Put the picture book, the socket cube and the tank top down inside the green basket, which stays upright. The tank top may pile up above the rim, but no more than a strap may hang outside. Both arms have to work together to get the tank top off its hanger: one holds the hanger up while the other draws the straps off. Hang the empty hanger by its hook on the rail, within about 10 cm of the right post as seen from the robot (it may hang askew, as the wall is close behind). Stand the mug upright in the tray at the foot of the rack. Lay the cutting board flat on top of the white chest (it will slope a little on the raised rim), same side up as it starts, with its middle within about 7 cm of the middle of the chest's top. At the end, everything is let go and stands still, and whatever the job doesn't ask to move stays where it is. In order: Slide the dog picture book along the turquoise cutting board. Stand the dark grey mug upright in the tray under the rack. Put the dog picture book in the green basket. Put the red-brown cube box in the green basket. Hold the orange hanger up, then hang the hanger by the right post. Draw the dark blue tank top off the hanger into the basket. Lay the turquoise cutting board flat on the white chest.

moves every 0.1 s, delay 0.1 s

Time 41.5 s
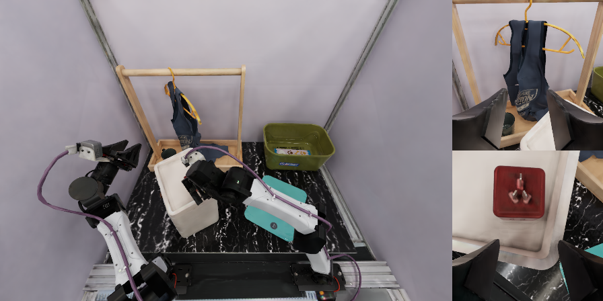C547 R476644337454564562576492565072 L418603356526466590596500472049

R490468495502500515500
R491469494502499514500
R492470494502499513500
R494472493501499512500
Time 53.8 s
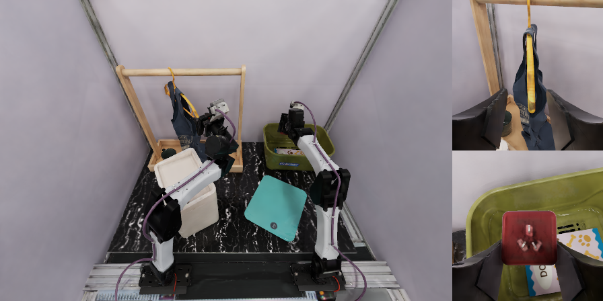C547 R586656440521539590597504476057 L472600390443469576580499560049

R525527513494505500490
R522530516495504500490
R519538515493503500490
R516544512492502501490
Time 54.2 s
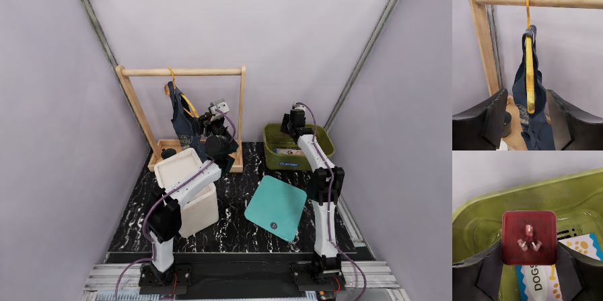C547 R591664447524542588596503472057 L472599390443469576580499559049

R513545510492501502490
R509533506493501502490
R507531506495500502490
R507531507496500503490
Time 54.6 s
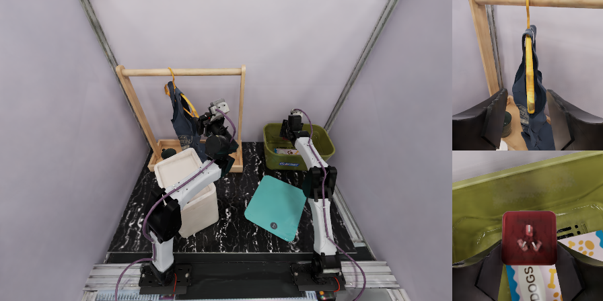C547 R594678450525548584596501471057 L472599390443469576580499559049

R507530507496500503490
R508532509497501503490
R507530508497501503490
R506527504497501503490
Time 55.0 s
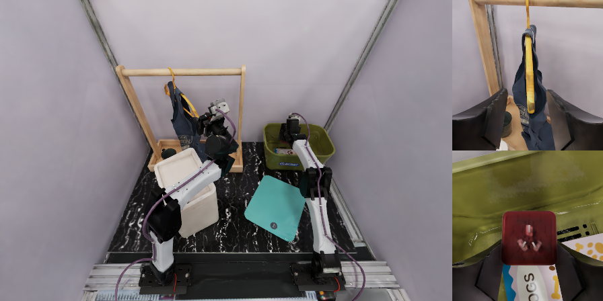C547 R595689453525551582596501471057 L472599390443469576580499559049

R506520503498501503490
R505510501499501503490
R505506501
R505504501
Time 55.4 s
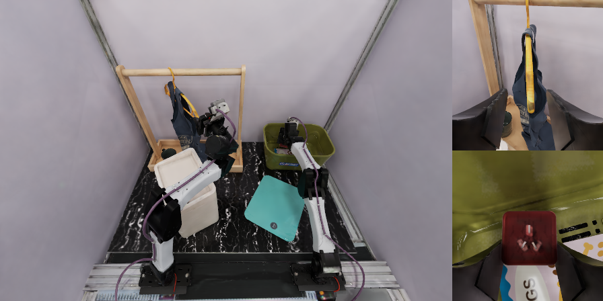C547 R595696454524554581596501471057 L472600390443469576580500559049

R505505501
R505509500
R505510499
R505509498
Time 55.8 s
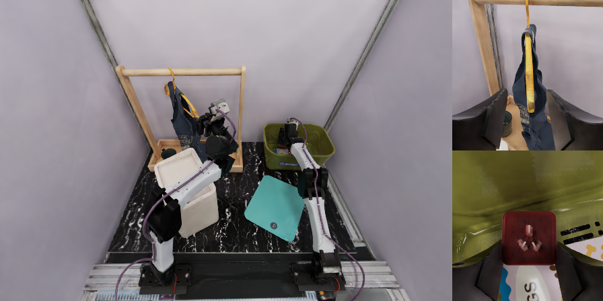C547 R595698454524553581596502470057 L472600390443469576580500559049

R505506499
R505508499
R506504498
R505499499
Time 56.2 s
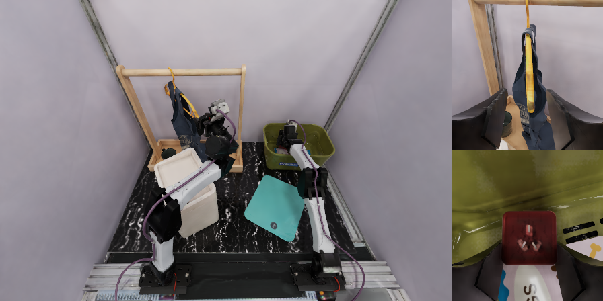C547 R595700454524553581596502470057 L472600390443469576580500559049

R505500498
R505500497
R505500497
R505500497
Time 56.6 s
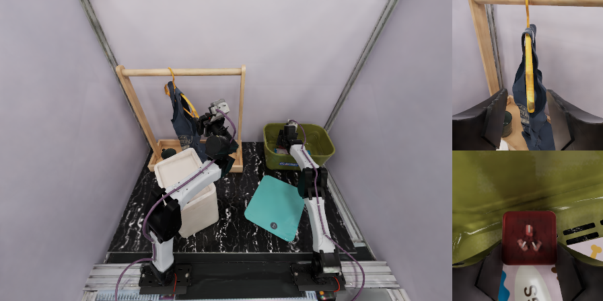C547 R595700455524552582595502470057 L472600390443469576580500559049

R505500496
R504500495
R503500495
R503500495
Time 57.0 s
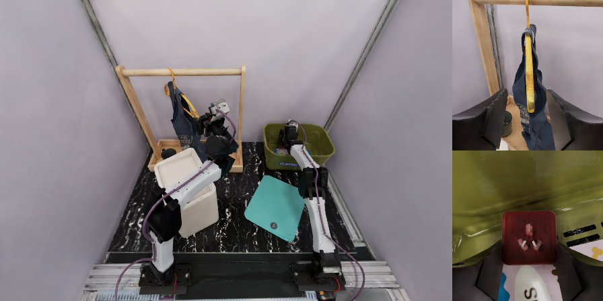C547 R595700455523552583595504471057 L472600390443469576580500559049

R503500496
R502500496
R502500496
R502500497
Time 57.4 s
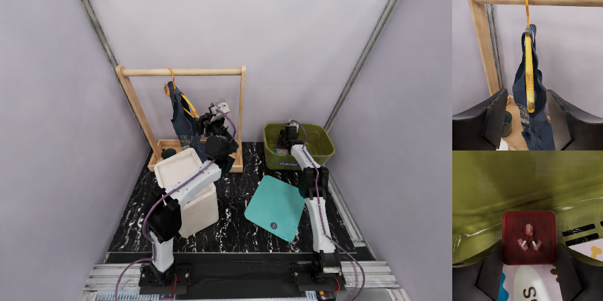C547 R596700455523552582595504470057 L472600390443469576580500559049

R501500498
hold
hold
hold
R500500500500500499517 L493498513501499500500
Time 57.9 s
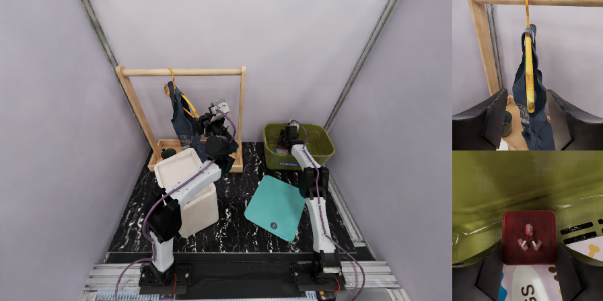C547 R596700454523553582595504470057 L472600390443469576580500559049

R500499500500500499517 L485497526501498500500
R500500500500500499516 L479495537501498501492
R500497502 L474494544501498500492
R499495504 L484498537500500501494
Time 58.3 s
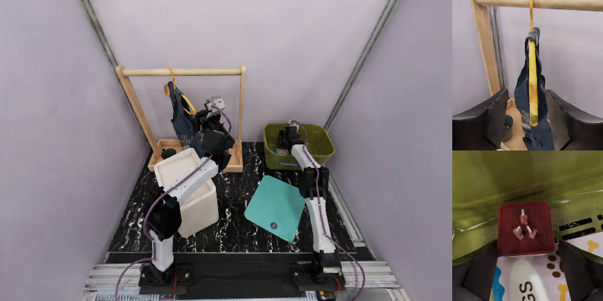C547 R596701453524555580595503469073 L465598397440469574578498562042

R498480501503499499500 L491502533500502501492
R498466498504499499500 L495502529500503501492
R497452495504499498500 L492500530500503501494
R497457495504499499500 L493499524
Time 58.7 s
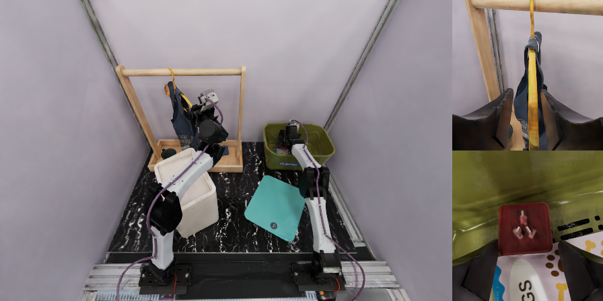C547 R596696453524553581595503470073 L461598404441469575579500562034

R497458492503499498500 L494499520501501500495
R496463490503499498500 L496500518501501500495
R495465486 L495500519
R496478488 L495501516
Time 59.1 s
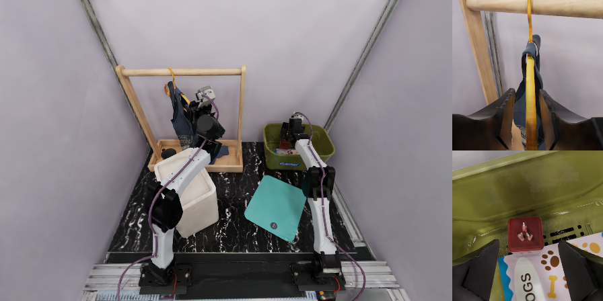C547 R597681451525549584595503470073 L459597408442469575579500561030

R493475487501499498500 L496500512
R491475484502499498500 L499500508
R488471481504498497500 L500499507
R482462480507495498500 L500499507502501499470
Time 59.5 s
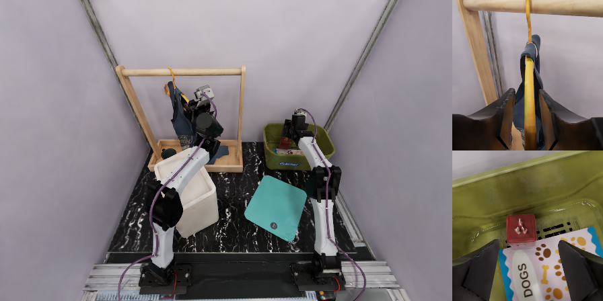C547 R598673445527549583595501469073 L458598409442469575579501561030

R477457480510493498500 L500499506502500499470
R474459479511491499500 L499499506501500499482
R470465478510489500500 L499500504501500500490
R467471477510486501500 L499501503500500500490
